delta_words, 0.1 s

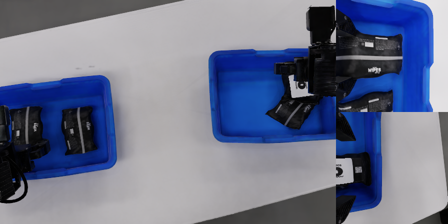R 328 958 396, 12 91 40, 99 -12 -1, 92. L -344 1016 212, -7 90 43, 99 1 14, 64. Camera 1060, 0 96 28, 100 0 0

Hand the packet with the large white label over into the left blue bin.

R right 3 down 4 tipright 1 open 1 L right 1 down 11 near 1 tipaway 0 close 6
